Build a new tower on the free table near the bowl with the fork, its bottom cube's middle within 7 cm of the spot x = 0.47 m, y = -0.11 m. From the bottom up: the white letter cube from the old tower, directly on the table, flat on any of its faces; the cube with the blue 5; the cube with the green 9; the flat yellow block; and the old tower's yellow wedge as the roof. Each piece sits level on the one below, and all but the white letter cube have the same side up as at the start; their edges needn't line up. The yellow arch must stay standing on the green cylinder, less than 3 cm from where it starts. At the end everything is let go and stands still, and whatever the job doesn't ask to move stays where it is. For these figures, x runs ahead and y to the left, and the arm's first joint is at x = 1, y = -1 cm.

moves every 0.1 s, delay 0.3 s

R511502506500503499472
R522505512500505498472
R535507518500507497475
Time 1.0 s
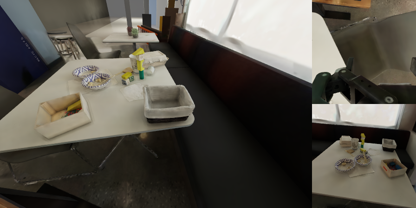C544 R332496312473596488405476521089e366402205

R544509523500507496485
R548509526500506496495
R537506521500504497500
R536505523500503498500
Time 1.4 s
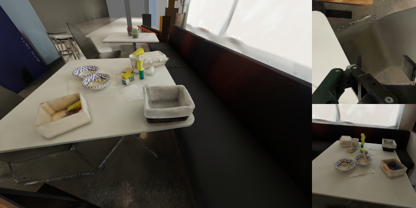C544 R337497315474596489406477525063e365402206

R538505524501503498500
R544506527501503497500
R537505522501502498500
R538505523500502497500
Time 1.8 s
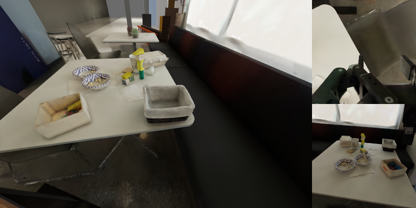C544 R348500320475596491407479531060e364400211

R540506524500503497500
R544506527500503497500
R537505523500502498500
R539506523500502498500
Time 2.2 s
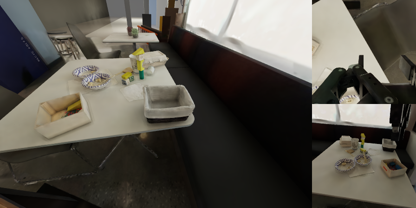C544 R358502326477597492408481535060e365398217

R541506524500503497500
R545506526500503497500
R538505522500502497500
R539506523500502497500
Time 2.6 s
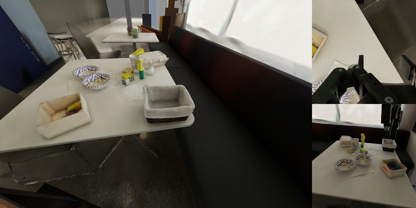C544 R369504331478597493410482539060e366397224

R541507525500503497500
R546507527501503497500
R539506522500502497500
R540506522500502497500
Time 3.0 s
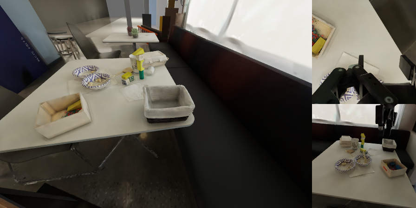C544 R379506337480598494411484543060e368396232

R542506524500502497500
R546507526500503497500
R539506522500502497500
R540507523500502497500
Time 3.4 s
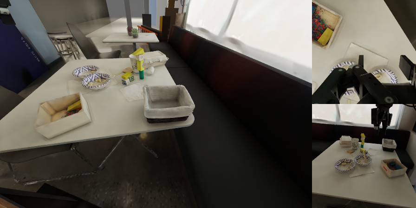C544 R389508342482598495413486547060e370396239

R542507524500502497500
R547507526500503496500
R540506521500502497500
R541507522500502497500
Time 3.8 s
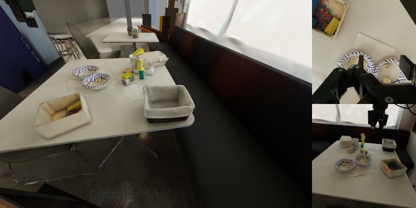C544 R400511348483598496415487551060e374397247

R543507524500503497500
R547507526500503496500
R540506522500502497500
R541507522500502497500
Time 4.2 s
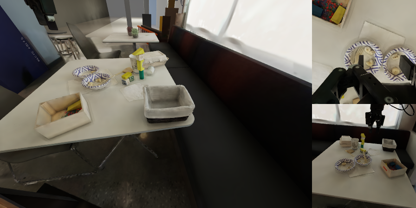C544 R410513353485599497417489555060e377399254

R543507523500502496500
R548508525500503496500
R540506521500502496500
R541507522500503497500
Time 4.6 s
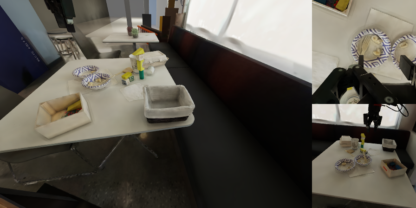C544 R420515359487599498419490558060e381402261

R543507524499503496500
R548507526499503496500
R540506521499503497500
R541507521499503497500
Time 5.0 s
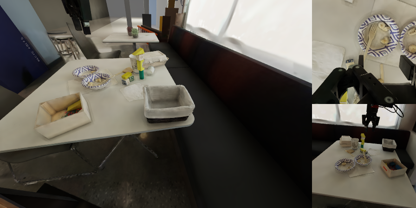C544 R431517364489599499422492561060e385405268

R542507521499504497500
R546507523498504497500
R538506519498504498500
R538508520498504498500
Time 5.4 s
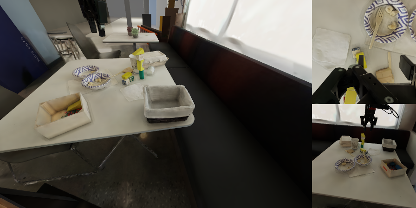C544 R442519371491600500424493564060e389410275

R539509521498505498500
R543509523498506498500
R536507518498505498500
R536509519498505499500
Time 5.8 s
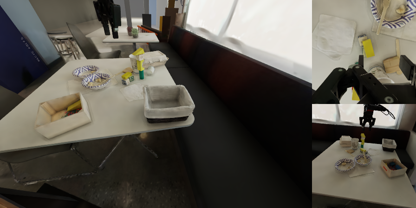C544 R451522375494600501426495566060e393415280

R535509519498506499500
R534509520498506499500
R531508518498505499500
R525507516499504499500
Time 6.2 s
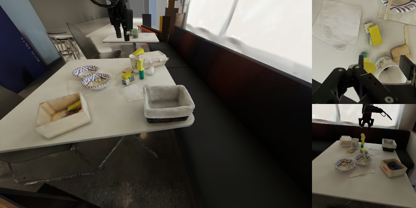C544 R463525381496600501428497570060e398423287

R521505513499505499500
R517503511499505499500
R515502509499505500500
R513501507499504500500
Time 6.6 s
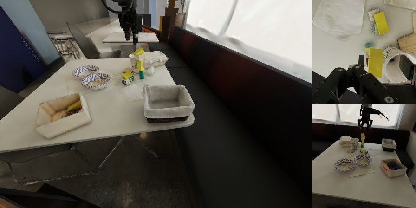C544 R471528385498600501431498572060e403430292

R512501506499504500500
R511501506499504500500
R511501505499504500500
R509501505499504500500
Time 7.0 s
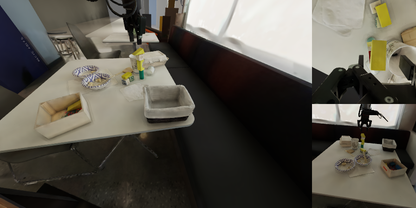C544 R475530388499600501432499574060e405434294

R507500503499503500500
R504499502499503501500
R503498500
R502497500
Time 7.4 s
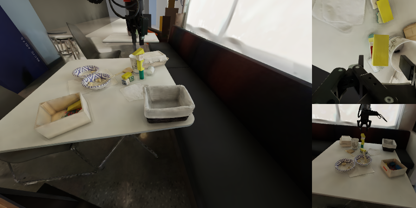C544 R477531389500600501434500575060e406437295

R502497500
R501498500
hold
hold
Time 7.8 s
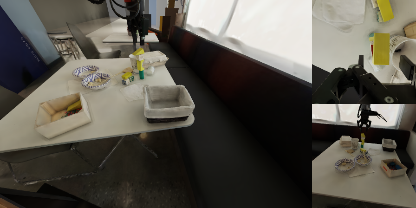C544 R478531389500600500435500576060e406438296

hold
hold
hold
hold
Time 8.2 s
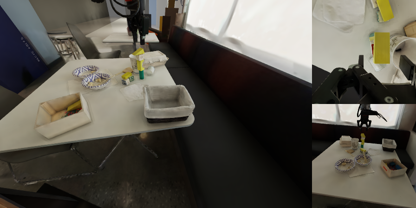C544 R478530390500600500436500577060e407439296

hold
R499501502
R498503505
R498512506500501500500
R498520506
R498526505
R499527505
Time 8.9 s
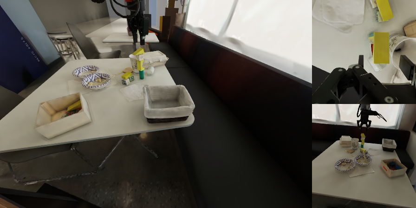C544 R478531390499600500436499577060e407440296

R500522506
R501517507
R501509507
R501504507
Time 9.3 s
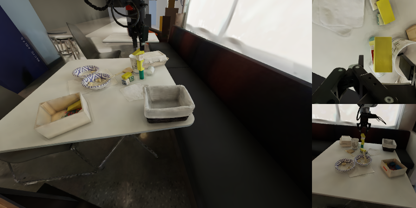C544 R477537389498600498437500577060e407442297

R501501507
R501500507
R500501506
R499502503
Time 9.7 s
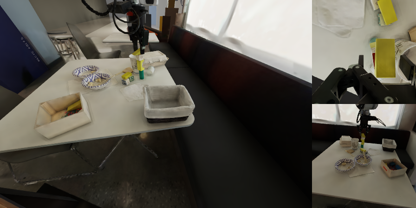C544 R478541390498600498437500577060e408444298

R499502501500501499460
R499502500500501500460
R499501499500500500460
R500500498500500500460
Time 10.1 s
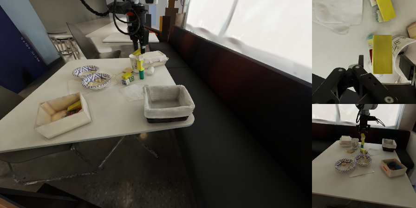C544 R478541391499600500437500577059e407444298

R500500498500500500464
R500500498499500500471
R500500498499500500471
R500500498499500500471
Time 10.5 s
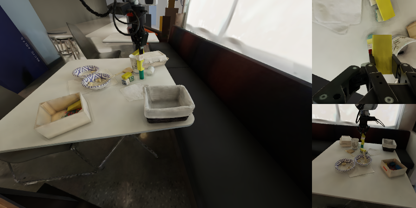C544 R478541392500600500437500578030e407444299

R500500498
R500500498
R500500498
R500500498
R499487497
R499475497
R495473483
R491473469499498500490
R488478459
R485491451499497500490
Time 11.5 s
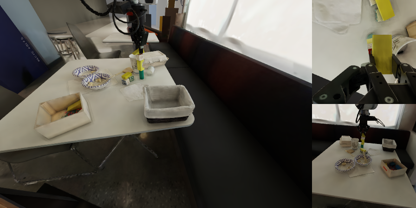C544 R478539392500600500437499578030e407443298

R484502448500495499490
R483510446500494499490
R486508457500494498490
R486509457500494498490
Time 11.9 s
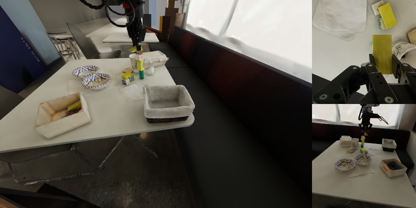C544 R476536384498600500438499579030e405435294

R486509457500494498490
R485511454501494498490
R488506462501495498490
R488506461501495498490
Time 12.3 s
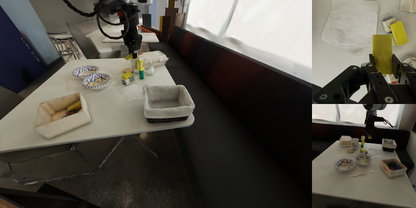C544 R472541372498600499437499577030e402427289

R488507460501494498490
R488509456501494498490
R491505464501495499490
R491506463501495499490
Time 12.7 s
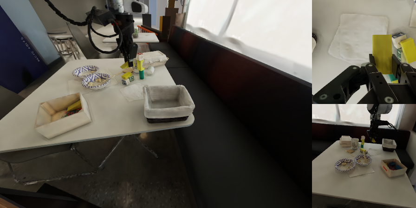C544 R468547362498600499435500576030e400422285

R491507462502494498490
R490510457502494498490
R492506465502495499490
R491505464502495499490
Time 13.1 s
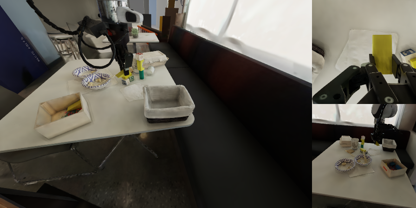C544 R465552352498600498434500575030e399418282

R491506464502495499490
R489509460502495499490
R492505468502495499490
R492506467503495499490
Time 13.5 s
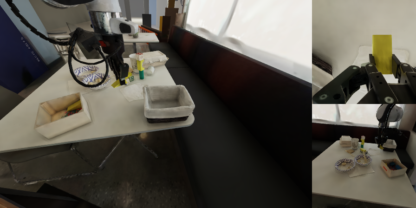C544 R462558341499600498432501573030e399416279

R491507466503495499490
R490509462503495499490
R491505470503496499490
R491507472503497499490
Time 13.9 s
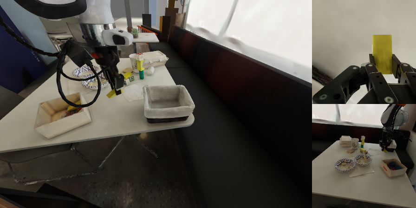C544 R459563331499600497430501571030e399415277

R492508474504497500490
R492510475504496500490
R494509477504496500490
R497506483503497499490
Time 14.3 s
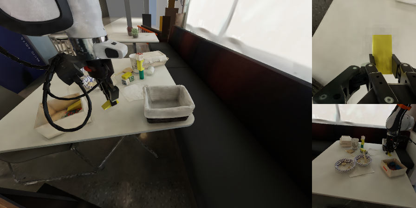C544 R456568320499600497429502570030e400414275

R499506490503497499490
R500507495503496499490
R502508498503496499490
R503509499502497499490
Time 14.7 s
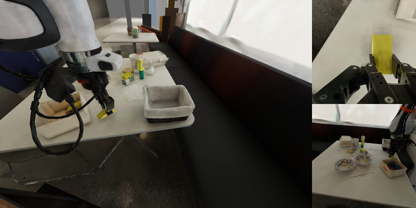C544 R453572313499600497428501569030e401414274

R504509499502497499490
R505509500502497499490
R506509501502498499490
R506508502502498499490
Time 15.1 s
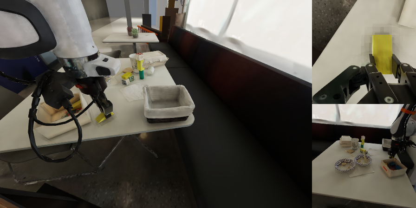C544 R452575311499600498427501568030e402415274

R507505503502498499490
R507502504503498499490
R508501505503498499490
R508500504503498499490
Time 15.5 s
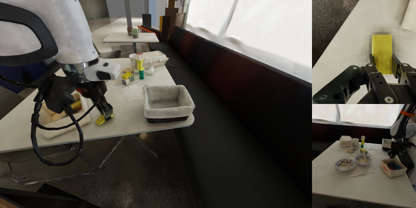C544 R451577310499600497426501568030e404416275

R508500504502498499490
R507500503
R505500503
R503500502
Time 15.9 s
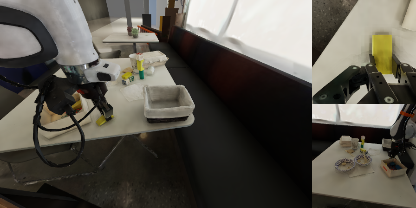C544 R452578311499600499426500567030e404417275

R501501501
hold
hold
hold
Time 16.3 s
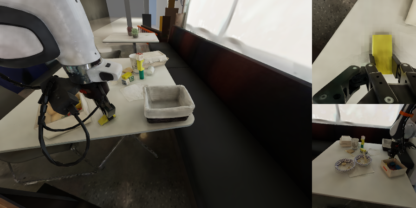C544 R453578311500600500425500566030e405417275

hold
hold
R500500500
R500501500
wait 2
R500501500500500500531
R500501500500500500531
R500501500500500500531
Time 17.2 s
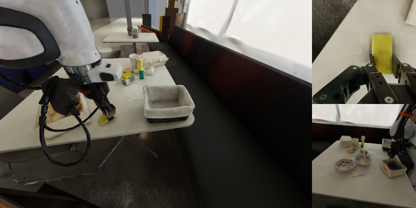C544 R453578311500600500425500566030e405417276

R500501501500500500523
R500500500500500500513
R500500500
hold
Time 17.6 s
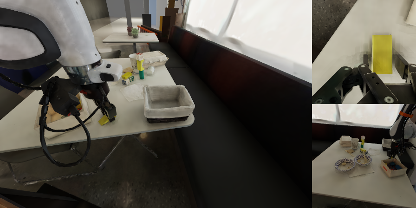C544 R453578311500600500425500566047e405417276

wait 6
R500487502
R501473504
R506461523
R510451540
R510452547
